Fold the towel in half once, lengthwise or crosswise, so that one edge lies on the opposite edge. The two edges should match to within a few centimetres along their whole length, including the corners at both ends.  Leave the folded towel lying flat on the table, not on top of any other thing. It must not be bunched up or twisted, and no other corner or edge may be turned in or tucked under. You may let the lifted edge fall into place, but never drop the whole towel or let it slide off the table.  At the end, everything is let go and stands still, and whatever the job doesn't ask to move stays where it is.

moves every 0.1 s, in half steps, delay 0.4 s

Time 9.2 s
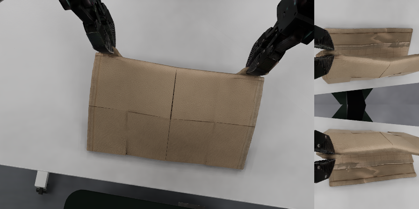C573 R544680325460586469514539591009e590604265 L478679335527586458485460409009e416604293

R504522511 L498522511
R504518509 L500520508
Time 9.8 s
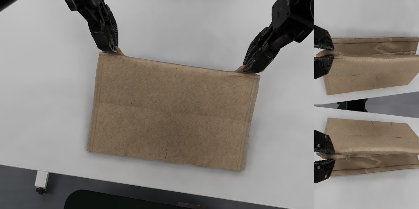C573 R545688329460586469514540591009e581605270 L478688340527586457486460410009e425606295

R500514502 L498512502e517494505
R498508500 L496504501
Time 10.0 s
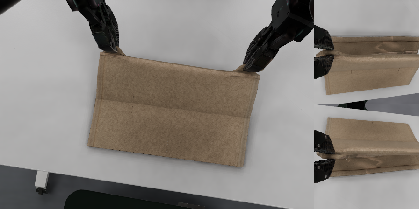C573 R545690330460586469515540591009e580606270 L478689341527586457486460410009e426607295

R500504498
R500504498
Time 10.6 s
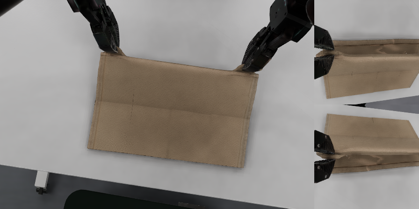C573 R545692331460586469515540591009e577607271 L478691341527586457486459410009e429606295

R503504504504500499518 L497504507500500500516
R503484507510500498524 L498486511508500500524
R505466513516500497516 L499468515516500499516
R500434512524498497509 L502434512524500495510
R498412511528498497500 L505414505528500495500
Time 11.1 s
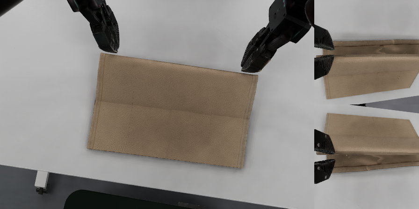C573 R545692331461587469515539591015e577607271 L478692342527586457486460410014e429606295

R494404503530498496500 L506404499529502494500
R491406498530498496500 L507408493528504495500
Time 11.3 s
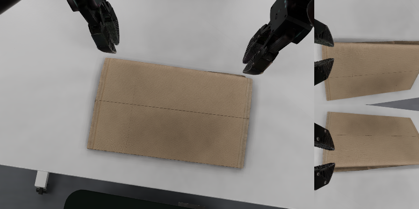C573 R546691332462588472516536592029e581606269 L478690343527588461487463408027e426605295

R495442495518496499500 L505446493515504495500
R496478501506498501500 L506480497506502497500
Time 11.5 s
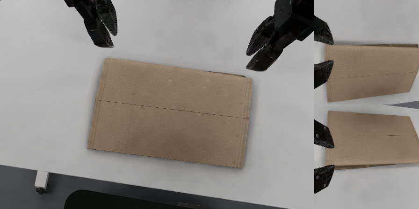C573 R547684333463591480516527595035e589603266 L477684344528591469487471405033e418602294

hold
hold
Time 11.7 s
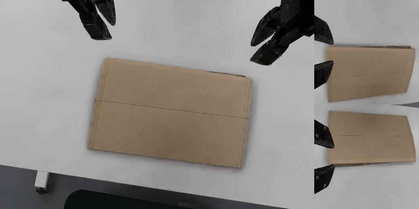C573 R546675333465593490517517597035e596600262 L477674344530593479487482403034e410598293

hold
hold
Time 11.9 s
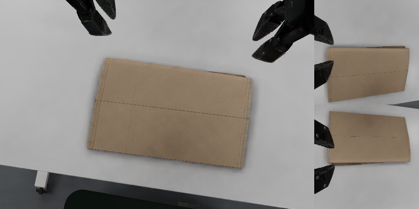C573 R546670332465593494515512598035e599598260 L478669344531593482485487402034e406596291

hold
hold
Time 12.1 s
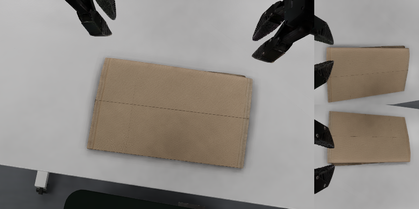C573 R546670332465593494516512598035e599598260 L478669343531593483485487402034e406596291

hold
hold
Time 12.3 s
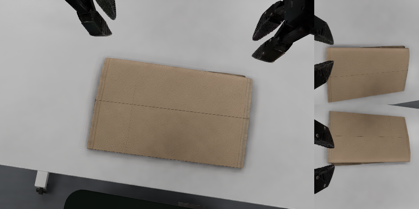C573 R546670333465593494516512598035e599598260 L478669343531593483485487402034e406596291

hold
hold
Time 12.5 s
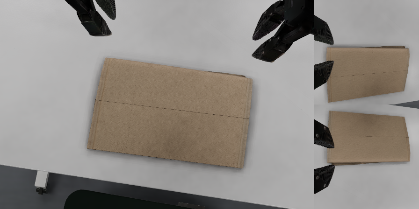C573 R546670333465593494516512598035e599598260 L478669343531593483485487402034e406596291

hold
hold
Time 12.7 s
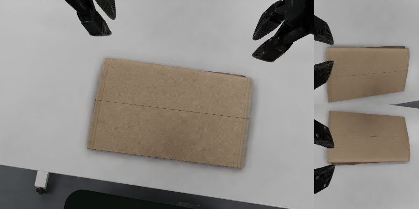C573 R546670333465593494516512598035e599598260 L478669343531593483485487402034e406596291

hold
hold
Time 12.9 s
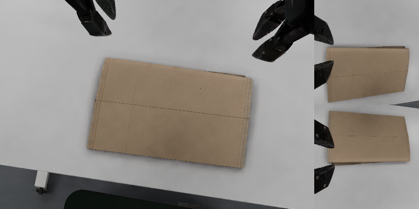C573 R546670333465593494516512598035e599598260 L478669343531593483485487402034e406596291

hold
hold
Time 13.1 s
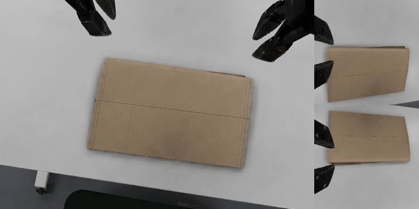C573 R546670333465593494516512598035e599598260 L478669343531593483485487402034e406596291

hold
hold
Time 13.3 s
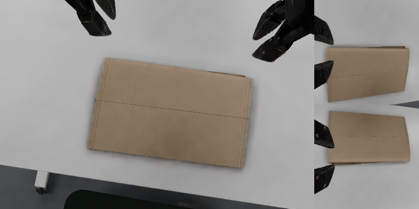C573 R546670333465593494516512598035e599598260 L478669343531593483485487402034e406596291

done
